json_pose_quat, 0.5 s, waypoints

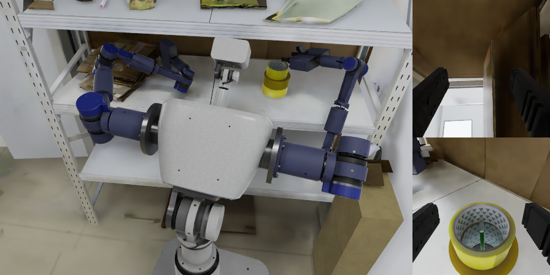R 762 -155 208, 51 80 -32, 84 -54 0, 59. L 810 471 115, 63 77 -5, -4 -4 -100, 43. Base. Camera -603 -212 981, 69 22 -69, 30 -95 0
{"right": {"position": [0.762, -0.155, 0.208], "rotation": [0.280, -0.714, -0.389, -0.511], "gripper": 0.059}, "left": {"position": [0.810, 0.471, 0.115], "rotation": [0.649, -0.683, 0.246, -0.228], "gripper": 0.043}, "base": [0.000, 0.000, 0.000]}

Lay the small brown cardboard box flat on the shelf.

{"right": {"gripper": 0.060}, "left": {"position": [0.813, 0.504, 0.121], "rotation": [0.650, -0.683, 0.242, -0.230], "gripper": 0.044}}
